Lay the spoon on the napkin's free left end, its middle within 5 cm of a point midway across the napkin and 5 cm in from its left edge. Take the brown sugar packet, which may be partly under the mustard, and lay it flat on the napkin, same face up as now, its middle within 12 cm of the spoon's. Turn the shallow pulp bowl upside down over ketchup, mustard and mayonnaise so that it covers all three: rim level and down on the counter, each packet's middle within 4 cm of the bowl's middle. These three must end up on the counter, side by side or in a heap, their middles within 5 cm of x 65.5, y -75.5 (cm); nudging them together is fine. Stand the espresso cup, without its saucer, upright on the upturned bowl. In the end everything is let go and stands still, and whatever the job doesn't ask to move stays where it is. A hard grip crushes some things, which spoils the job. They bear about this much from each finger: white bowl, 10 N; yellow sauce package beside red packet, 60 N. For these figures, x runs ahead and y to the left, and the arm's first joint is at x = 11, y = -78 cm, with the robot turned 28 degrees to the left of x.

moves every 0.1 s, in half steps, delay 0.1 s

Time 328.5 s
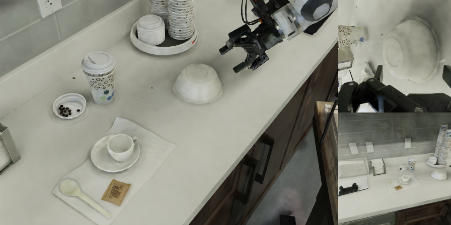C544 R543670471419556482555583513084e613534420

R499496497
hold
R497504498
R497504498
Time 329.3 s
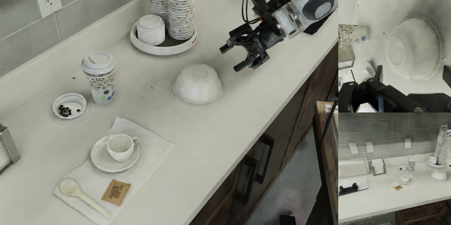C544 R543669471419556482554583512084e615533419

R500502504
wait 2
R499478502
R499452502
R484438485519486496500
R466428469539474491500
R438434434563452483500
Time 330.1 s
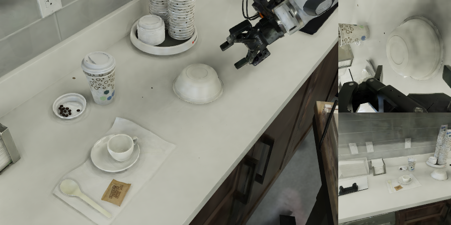C544 R542665471422560482557580520084e618531415

R418446402581434478500
R400458374590416474500
R391470362592406471500
R387482357586402469500
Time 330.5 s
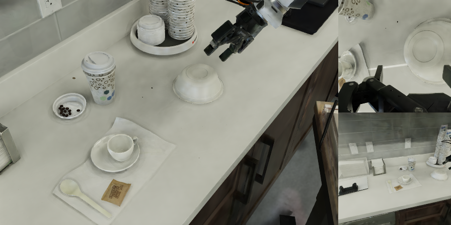C544 R527658456438577484549554569084e624529406

R385490357577400469500
R385498365565404468500
R415504410543432478500
R412514418538434477500
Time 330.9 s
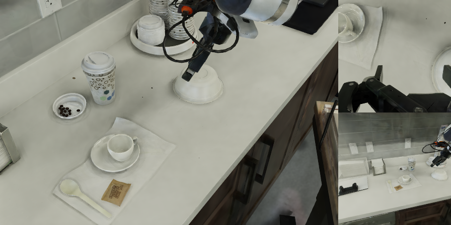C544 R510654434457590490512517598084e621529401

R440520452526454481500
R420524432529438473500
R402526404531420463500
R383528382532400454500
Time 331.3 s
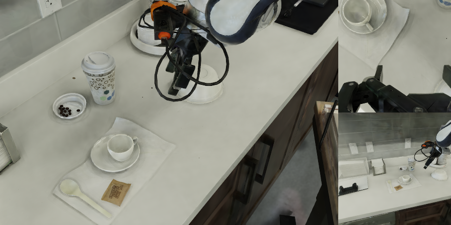C544 R501654426467594494486501599084e614530400

R369532374530390450500
R362548374520404454500
R359564379514418459500
R396578422507446471500
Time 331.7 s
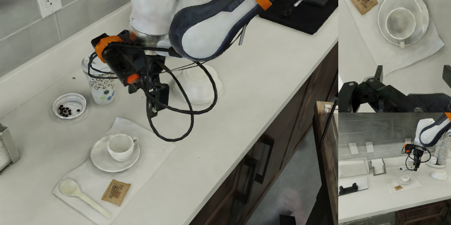C544 R485655405489599499440494579084e598535400

R434586462501468479500
R470574495500484486500
R491554511500490488500
R500530512498494492500
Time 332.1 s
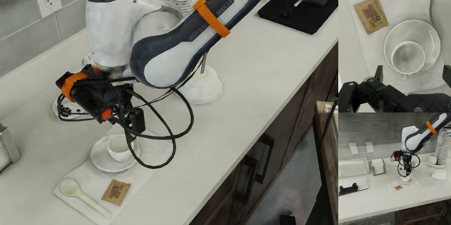C544 R475665397497600500428497569084e583543399

R502514508500494493500
R505508508499494494500
R506508506499494494500
R507510507497494493500
